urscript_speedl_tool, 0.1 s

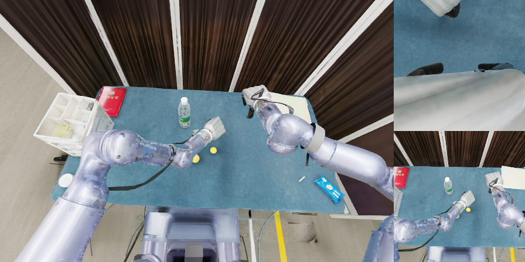R 223 516 366, -3 100 -1, -6 1 100, 54, tips -3 88 122, -14 132 142, -18 79 85, -37 77 79, -49 76 65. L 88 678 333, -2 100 1, 76 1 64, 52, tips 14 87 122, 31 130 143, 28 79 84, 40 80 69, 58 77 63. Camera 794, 3 89 46, 100 -4 0

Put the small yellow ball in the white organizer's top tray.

speedl(in_tool([0.000, 0.000, 0.000, 0.00, 0.00, 0.00]), a=5) # right
rq_move(109) # right
set_thumb([0.000, 0.000, 0.000]) # right
set_index([0.000, 0.000, 0.000]) # right
set_middle([0.000, 0.000, 0.000]) # right
set_ring([0.000, 0.000, 0.000]) # right
set_little([0.000, 0.000, 0.000]) # right
speedl(in_tool([-0.101, -0.012, 0.060, 0.02, -0.01, 0.19]), a=5) # left
rq_move(105) # left
set_thumb([0.000, 0.000, 0.000]) # left
set_index([0.000, 0.000, 0.000]) # left
set_middle([0.000, 0.000, 0.000]) # left
set_ring([0.000, 0.000, 0.000]) # left
set_little([0.000, 0.000, 0.000]) # left
